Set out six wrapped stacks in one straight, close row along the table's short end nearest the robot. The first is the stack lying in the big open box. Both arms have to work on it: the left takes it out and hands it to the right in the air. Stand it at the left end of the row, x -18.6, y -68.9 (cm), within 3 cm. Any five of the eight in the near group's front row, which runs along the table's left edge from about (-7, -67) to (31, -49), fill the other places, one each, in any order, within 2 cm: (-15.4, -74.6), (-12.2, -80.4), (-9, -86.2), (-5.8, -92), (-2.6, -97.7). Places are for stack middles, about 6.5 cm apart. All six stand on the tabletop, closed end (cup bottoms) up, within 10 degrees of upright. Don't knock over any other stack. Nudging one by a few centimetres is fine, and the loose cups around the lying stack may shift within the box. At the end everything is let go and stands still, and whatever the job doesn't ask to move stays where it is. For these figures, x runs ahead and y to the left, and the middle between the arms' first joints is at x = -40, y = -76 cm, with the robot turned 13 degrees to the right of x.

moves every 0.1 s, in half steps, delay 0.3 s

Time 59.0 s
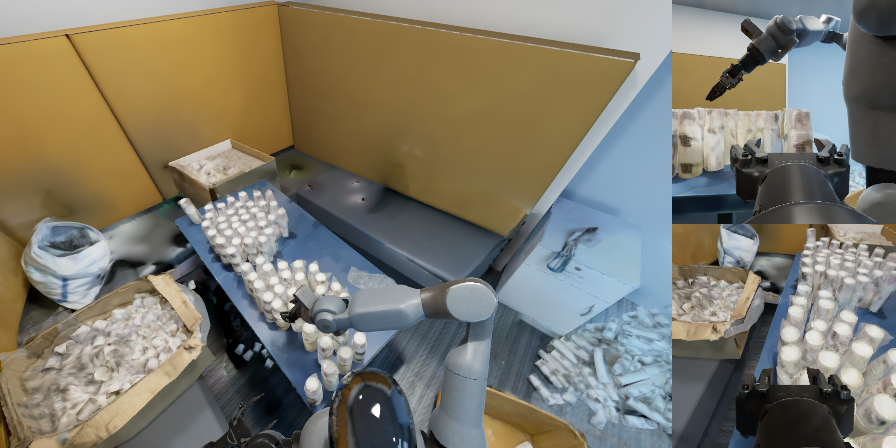C547 R456735366445573541560499580050e582646328 L455753294578491562562500422082e429713179

R496492507
R499492506
R499494506
R499494506
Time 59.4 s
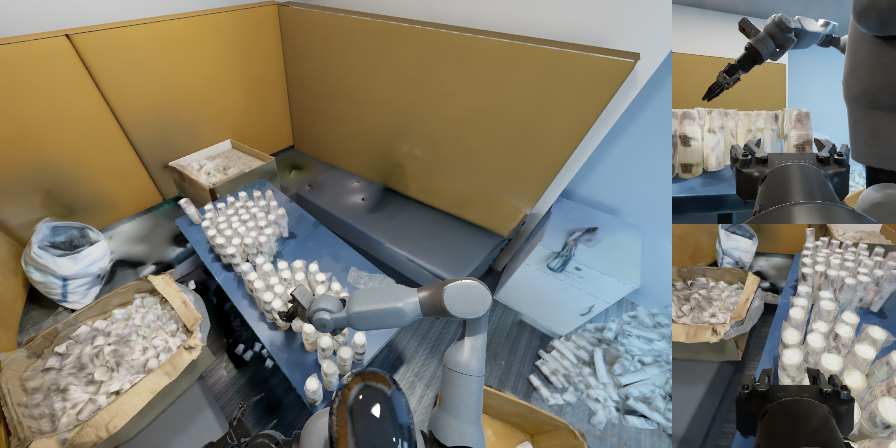C547 R455735366445573542561500580050e582650330 L455753294578491562562500422082e429713179

R499494506
R499496504
hold
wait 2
R489516512500502500500
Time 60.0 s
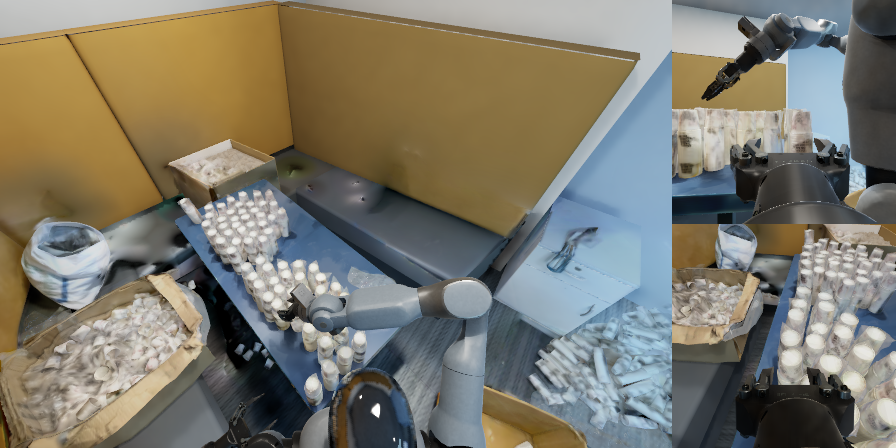C547 R455734367445572542561500579050e581650331 L455753294578491562562500422082e429713179

R480532524
R475546527
R473544528e473552535
R472540522e477556534
R473536518
R478526513
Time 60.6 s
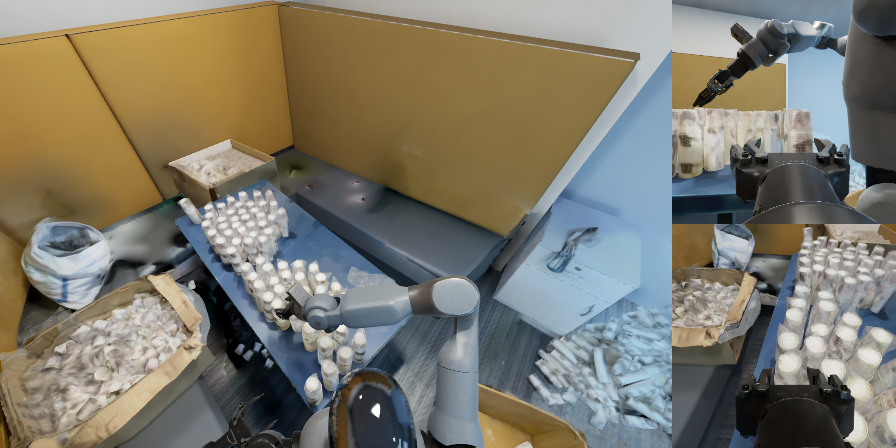C547 R450740371446572543562499579050e577654334 L455753294578491562562500422082e429713179

R487520511
R493512504502500499472e497530514
R498504501502500499473e502526511
R499502496498500501481
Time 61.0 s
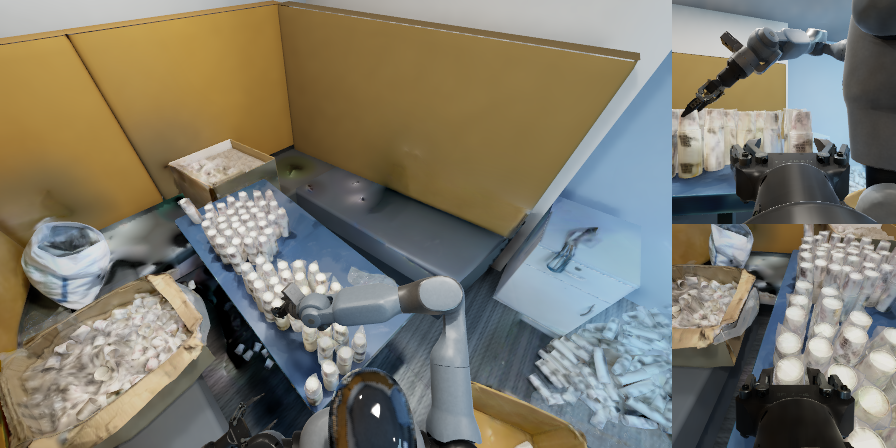C547 R446746375446572543562500579050e573662338 L455753294578491562562500422082e429713179

R500502498498500500482
R500502498498500500482
R499470494
R500438492
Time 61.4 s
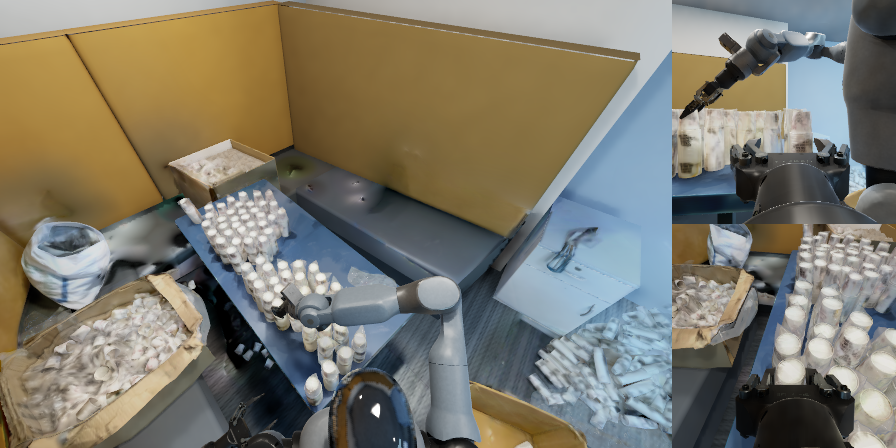C547 R445747376446572544562499579042e573665340 L455753294578491562562500422082e429713179

R499408498
R502402500
R501438502
R499476506
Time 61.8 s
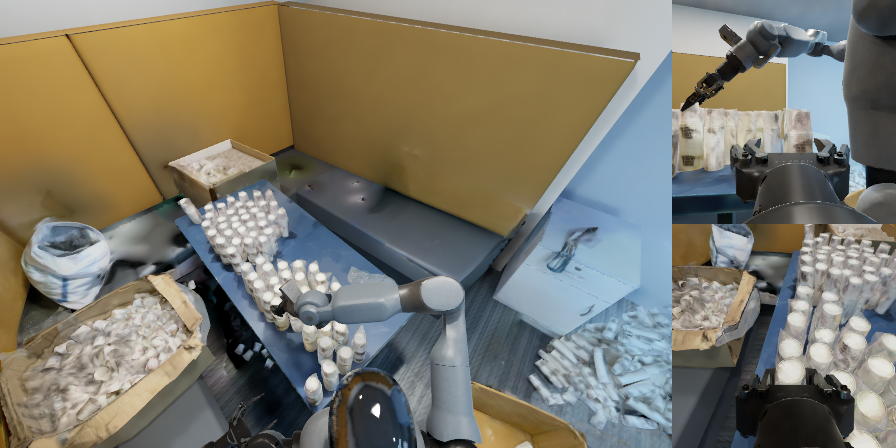C547 R445740374446573542562500579042e574662338 L455753294578491562562500422082e429713179

hold
hold
hold
R500458500
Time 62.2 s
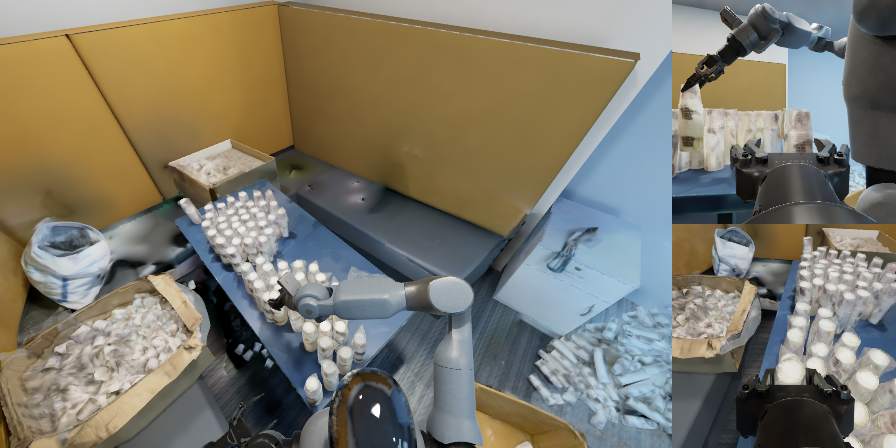C547 R445730374446572543562499579042e575656335 L455753294578491562562500422082e429713179

R500418500
R495380503
R499376506
R510388502
R520402503e521448458
R542438498502498500490e542460461
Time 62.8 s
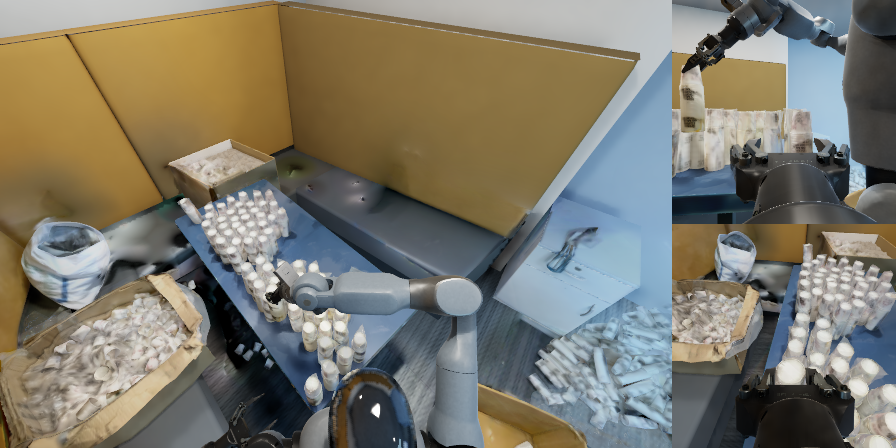C547 R445715373447573542561500579042e576650331 L455753294578491562562500422082e429713179

R557460493504494501490
R570488490502494500490
R568498481500494500490e568486465
R566500481500494500490e564478456
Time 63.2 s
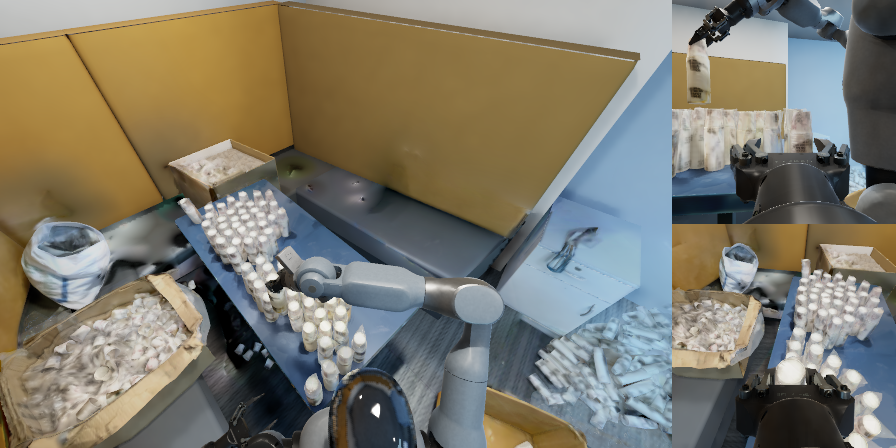C547 R451698372445572542561500580042e582642324 L455753294578491562562500422082e429713179

R569498486502494499490
R571502486500494498490
R570502484500494500490e559480442
R572500484502494499490
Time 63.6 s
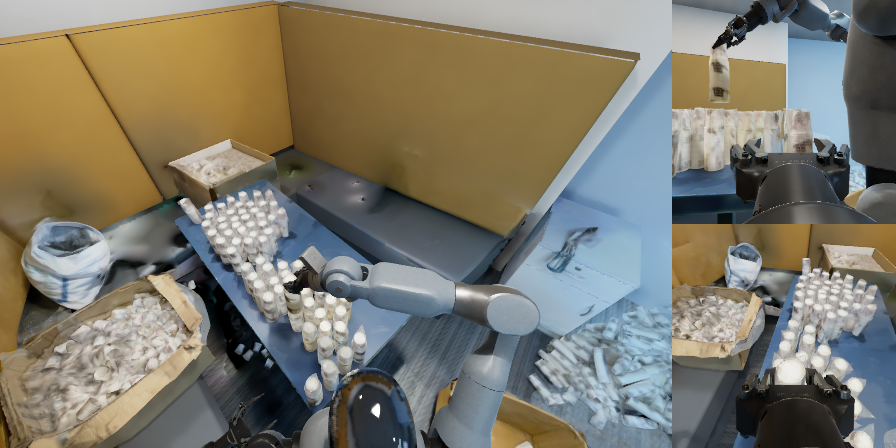C547 R465697370443572540557500582042e596640318 L455753294578491562562500422082e429713179

R572500484502494499490
R570502484500494500490e547482431
R571502486500494500490e542480428
R571498486
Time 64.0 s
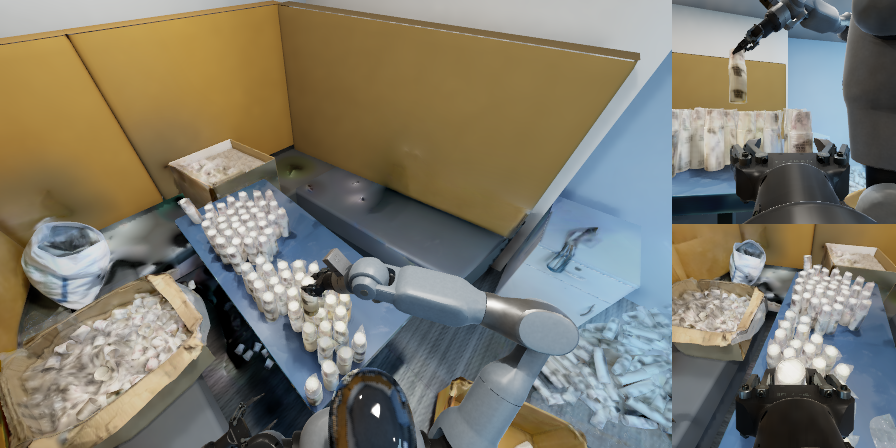C547 R479697367441572537553499584042e609638308 L455753294578491562562500422082e429713179

R569500486500496498490
R568500483500494500490e537494433
R571500486500494500490
R571498486
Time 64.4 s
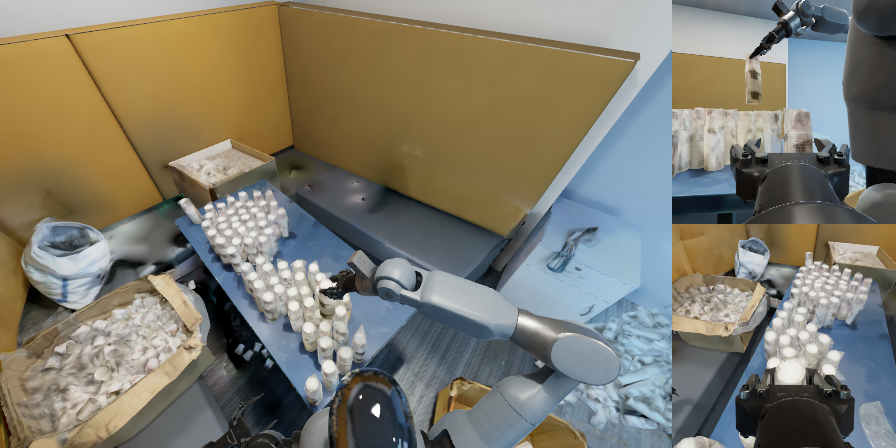C547 R494697365440572535550500587042e619637295 L455753294578491562562500422082e429713179

R569500486500496500490e533506440
R567500485502494500490
R569502486502494500490
R565514485500494500490e532520452
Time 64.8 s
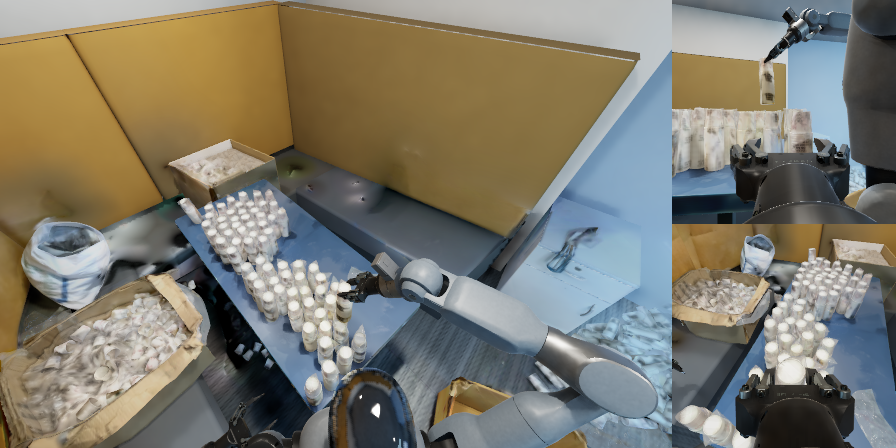C547 R508698362439572532546500589042e627638283 L455753294578491562562500422082e429713179

R561522486500494500490e525518455
R555536486500494500490
R546546487500494500490
R534558486498494501490e517518479
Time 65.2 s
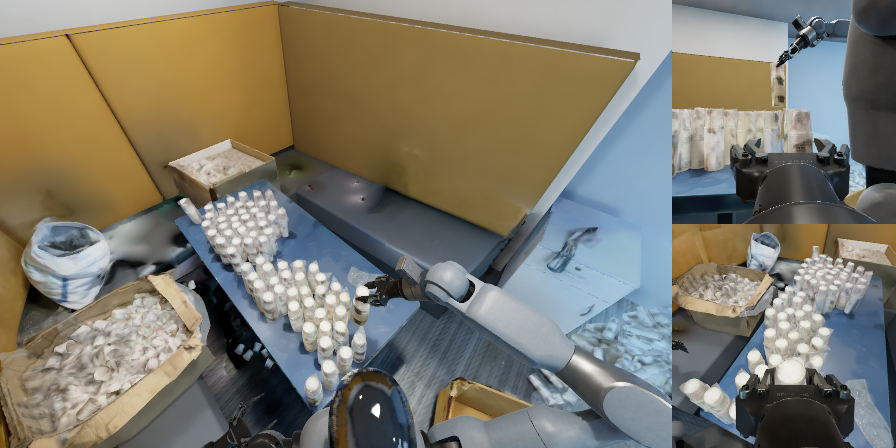C547 R522699359437572530542499591042e634643274 L455753294578491562562500422082e429713179

R526560488498494501490e507504481
R523568489
R514568491
R504572491e497496505
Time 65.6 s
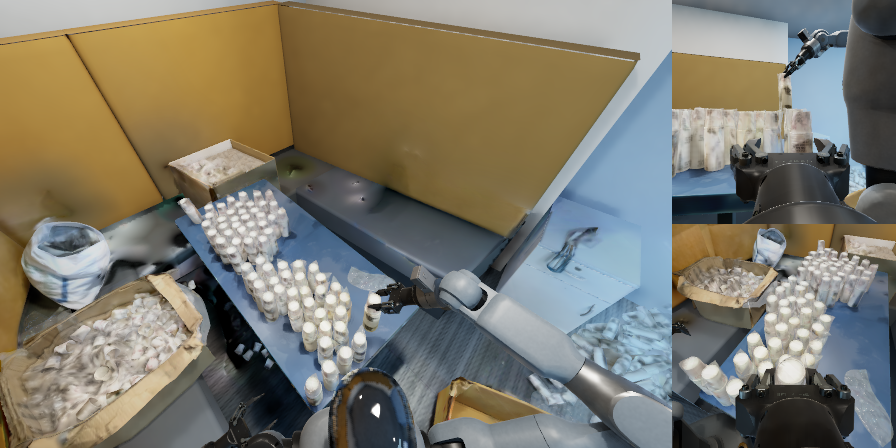C547 R530708358436571528539499592042e639648270 L455753294578491562562500422082e429713179

R500572492e489486510
R500574492
R499574494
R498546491
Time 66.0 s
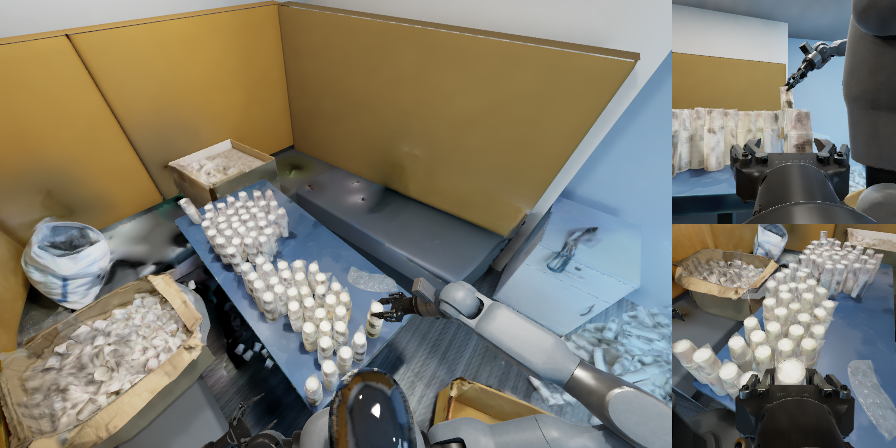C547 R534723357436572527538499593042e640650270 L455753294578491562562500422082e429713179

R496540491
R493542494
R495546488
R496526491
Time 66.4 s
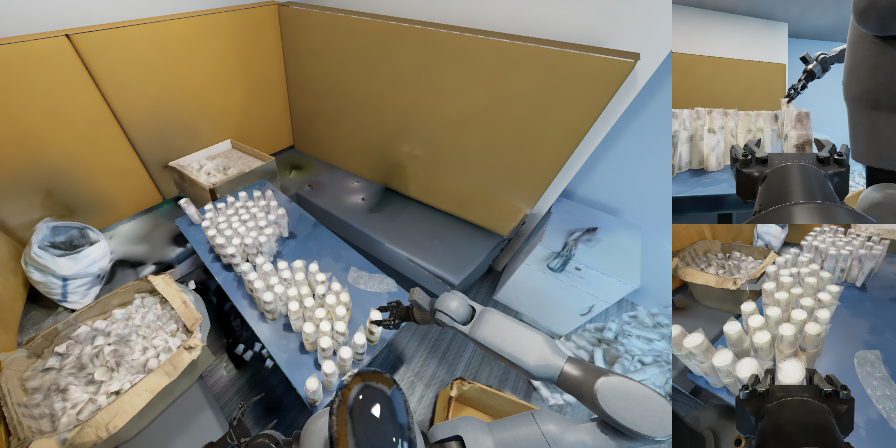C547 R534735357436572527538499593042e640650274 L455753294578491562562500422082e429713179

R496520493
R494522492
R494522490
R496518491
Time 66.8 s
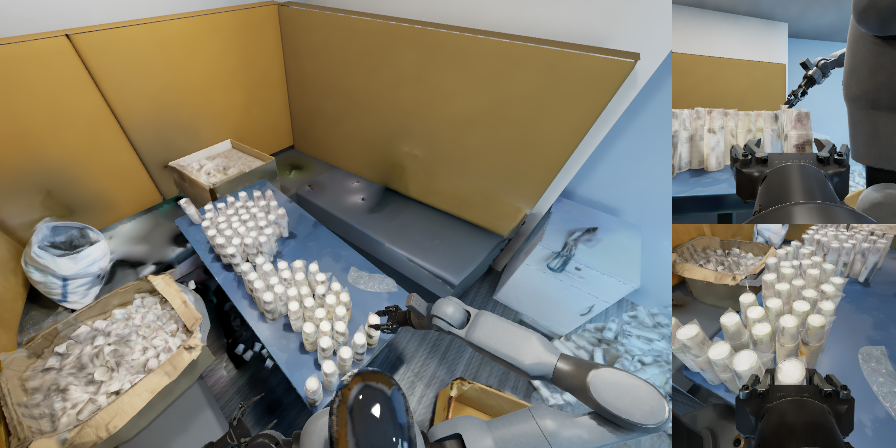C547 R533741356436572527538500593042e640651277 L455753294578491562562500422082e429713179

R495516495
R495514495
R496512493
R496510493
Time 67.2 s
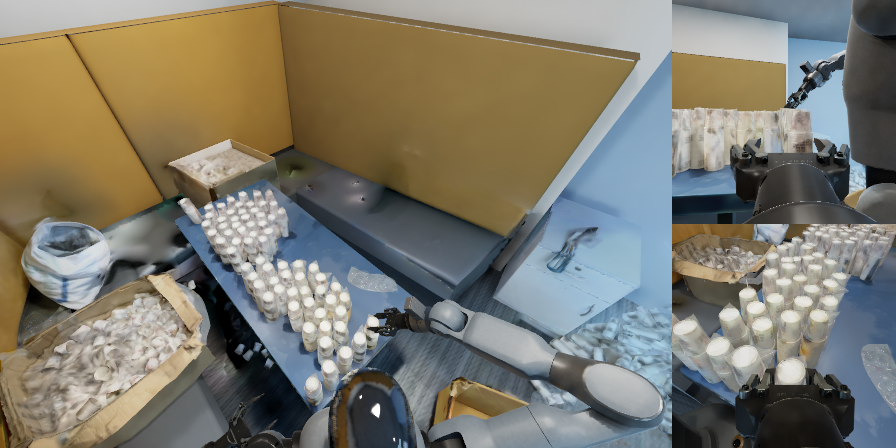C547 R532745355436572527538500593042e640652279 L455753294578491562562500422082e429713179

R496512493
R497510495
R499506496
R501506496
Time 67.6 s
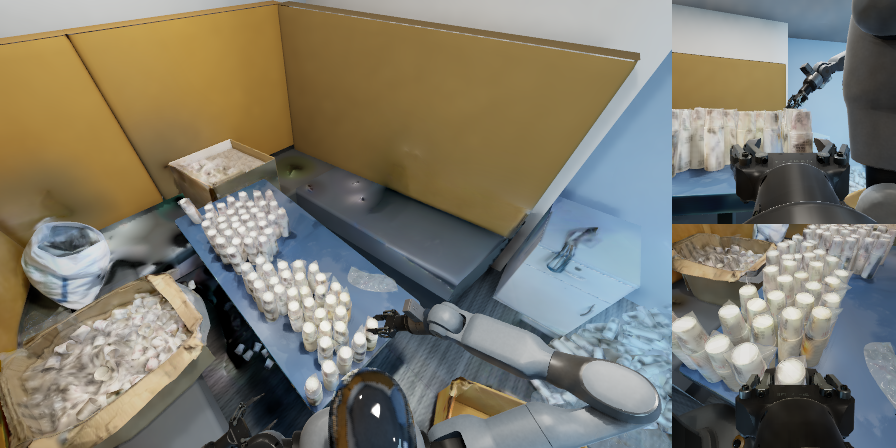C547 R532747355436572527538500593042e640652280 L455753294578491562562500422082e429713179

R501506494
R501506494
R501506496
R501506496
R501506496
R501504496
R501504496
R501506496
R501504496
R501504496
R501504496
R501504496500500500514
R501504496500500500512
R492466498498500500509
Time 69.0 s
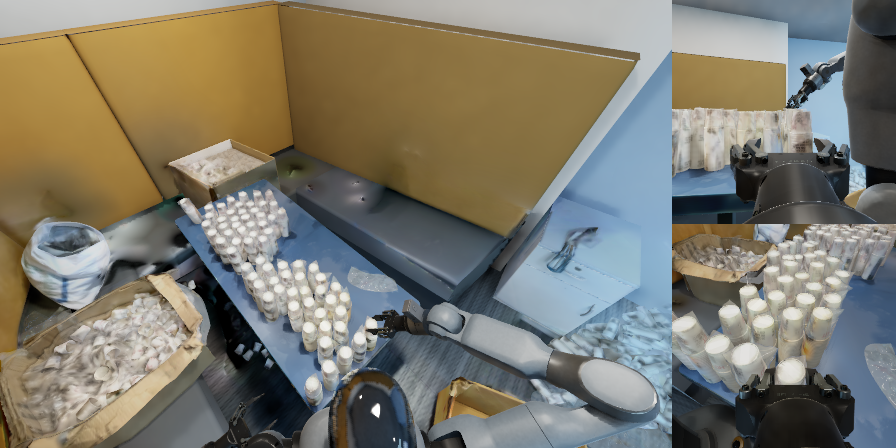C547 R531747355435572527538499593042e640652280 L455753294578491562562500422082e429713179

R482422506
R465418516508502502500
R455438518507504504500
R441468513507506506500
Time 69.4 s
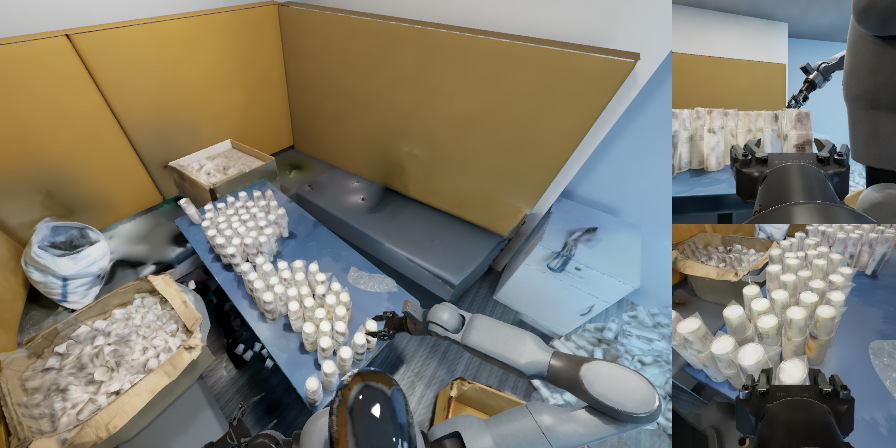C547 R531745353436573525538502593052e639651280 L455753294578491562562500422082e429713179

R435488515506508508500
R431500506504508507500
R430498508504508507500
R429500505504508507500e466492558
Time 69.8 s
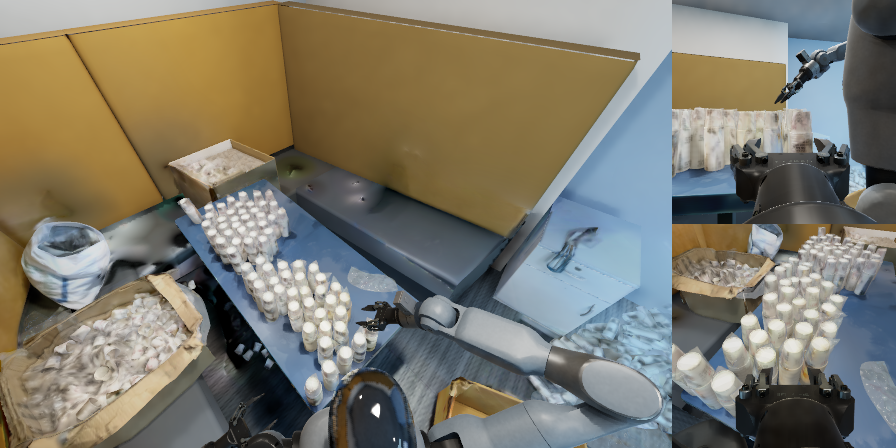C547 R521734357435569531542499591052e634645281 L455753294578491562562500422082e429713179

R428500507506508508500e463496559
R426498507506508510500
R428498507504508507500
R430498508504508507500
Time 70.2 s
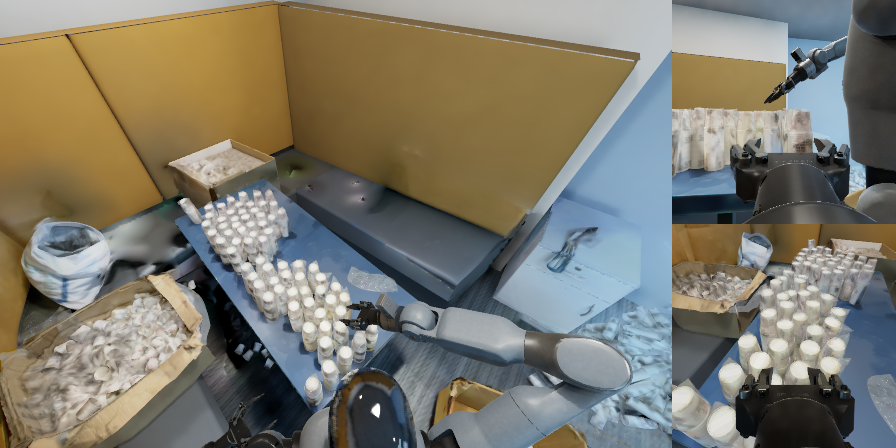C547 R507734360434565538549498587052e626642292 L455753294578491562562500422082e429713179

R429496512506508508500
R431496514506510510500
R429496514506510510500
R429496514504508507500
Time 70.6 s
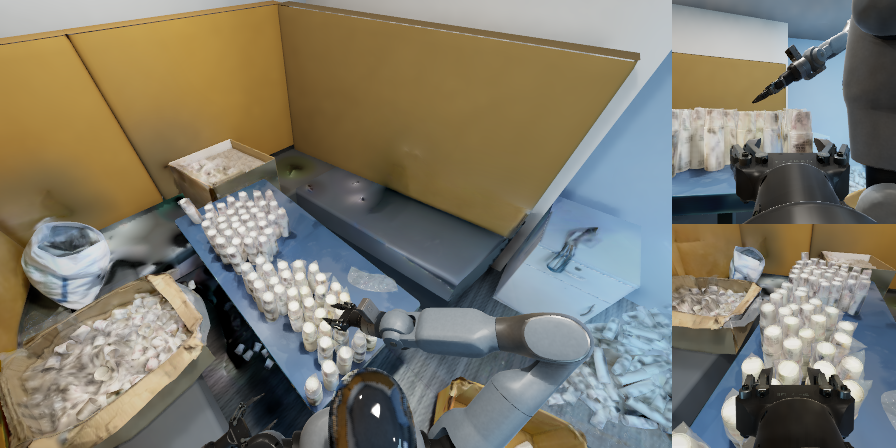C547 R493735362434560545555498584052e614640304 L455753294578491562562500422082e429713179

R428494516504508507500e436514552
R430492518506510510500e438522553
R429494514506510510500
R429496514506510510500
